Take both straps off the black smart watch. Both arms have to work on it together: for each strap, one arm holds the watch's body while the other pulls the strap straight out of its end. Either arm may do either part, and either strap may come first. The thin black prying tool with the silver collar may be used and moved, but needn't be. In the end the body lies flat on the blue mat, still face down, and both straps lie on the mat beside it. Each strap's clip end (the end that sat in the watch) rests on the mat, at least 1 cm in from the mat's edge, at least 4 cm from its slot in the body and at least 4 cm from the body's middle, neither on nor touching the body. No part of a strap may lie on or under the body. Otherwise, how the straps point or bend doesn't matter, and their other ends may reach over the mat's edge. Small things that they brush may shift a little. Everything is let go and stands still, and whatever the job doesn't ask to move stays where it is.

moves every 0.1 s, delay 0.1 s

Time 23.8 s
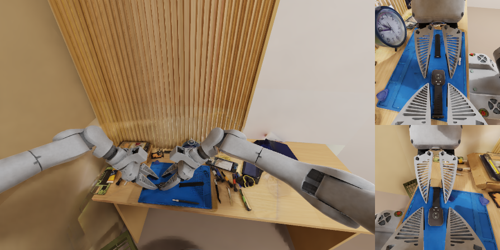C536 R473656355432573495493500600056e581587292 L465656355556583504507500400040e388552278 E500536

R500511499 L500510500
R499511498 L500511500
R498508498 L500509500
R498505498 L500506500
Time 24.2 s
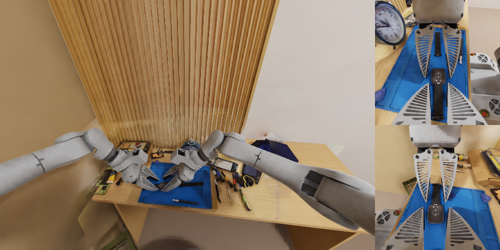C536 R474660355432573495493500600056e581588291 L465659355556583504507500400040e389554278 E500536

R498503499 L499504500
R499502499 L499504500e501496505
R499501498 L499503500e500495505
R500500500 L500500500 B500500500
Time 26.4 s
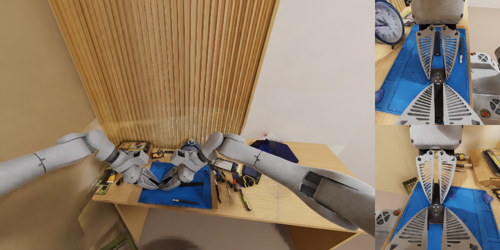C536 R473661355432573495493500600035e580588291 L466660355556583504506500400018e389553279 E500536

L492500499
L487499499
R502501500 L482498499
L482496499
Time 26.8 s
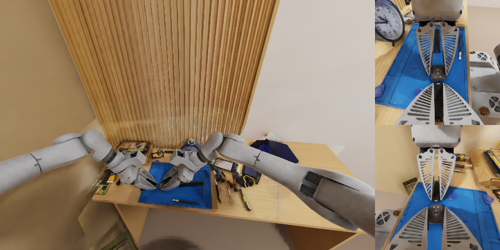C536 R473661355432573495493500600035e580588291 L462660354556583504506500400018e388552279 E500536

L482497499
L484499499
L486501500
L491501500
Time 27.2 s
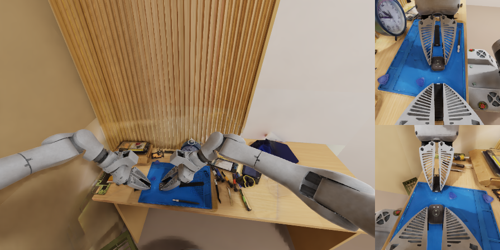C536 R473661355432573495493500600035e581588291 L455660354556583504506500400018e387550277 E500536

L496501500
hold
hold
hold
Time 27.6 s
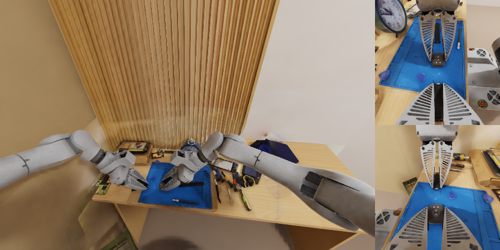C536 R473661355432573495493500600035e581588291 L453660354556583504506500400018e387550277 E500536

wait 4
R500500500500500500515 L500500500500500500514
R500500500500500500515 L500500500500500500513
R499500500500500500510 L500500500500500500510
hold
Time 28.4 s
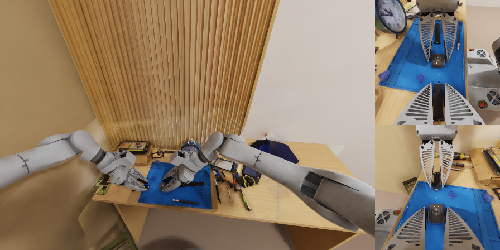C536 R474661355432573495493500600047e581589291 L453660354556583504506500400028e387550277 E500536

hold
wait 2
R500493501 L500493500
R501486501 L500487500
R507475502 L500478501
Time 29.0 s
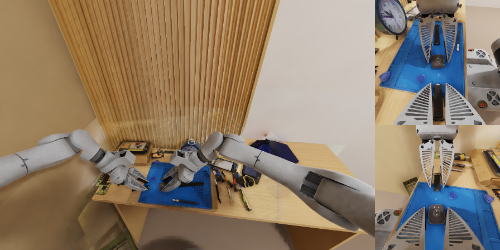C536 R473660354432573495493500600048e581588291 L453659354556583504506500400029e386549276 E500536

R512468503 L500471501
R519471504 L500473501
R524476504 L501478501
R520485504 L501486501
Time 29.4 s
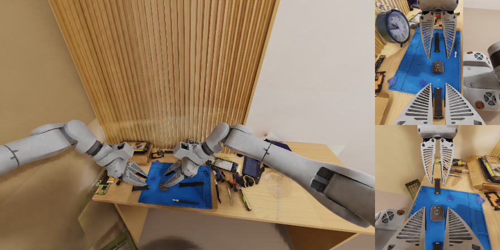C536 R478649355432573495493500600048e586586292 L454648354556583504506500400029e385544275 E500536

R515491504 L500492501
R507495502 L500497501
R502496502
R500496501
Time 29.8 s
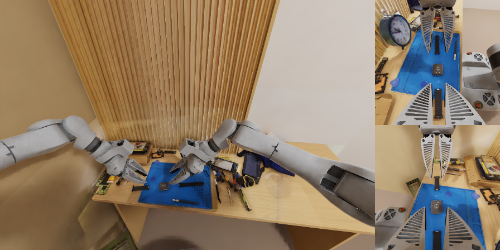C536 R483647355432573495493500600048e590584292 L454645354556583504506500400029e384543274 E500536

R500496501
R500497501
hold
hold
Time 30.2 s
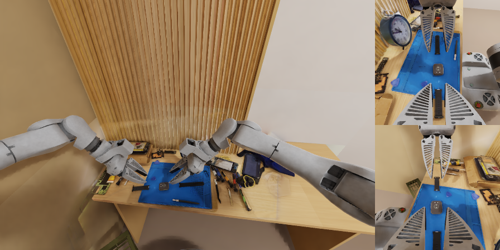C536 R483646355432573495493500600048e590584292 L454645354556583504506500400029e384543274 E500536

hold
hold
hold
hold
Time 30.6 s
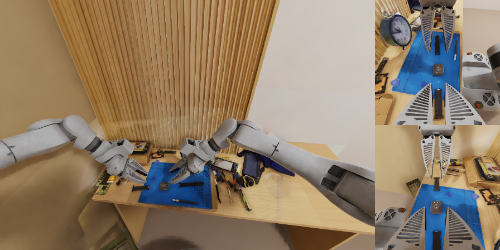C536 R483646356432573495493500600048e590584292 L454645354556583504506500400029e384543274 E500536

hold
hold
hold
hold
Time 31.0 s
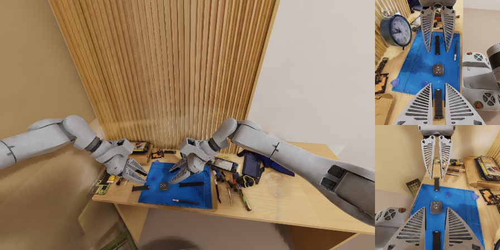C536 R483646356432573495493500600048e590584292 L454645354556583504506500400029e384543274 E500536

hold
hold
hold
hold
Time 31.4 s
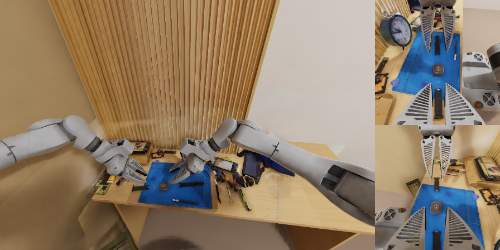C536 R483646356432573495493500600048e590584292 L454645354556583504506500400029e384543274 E500536

done
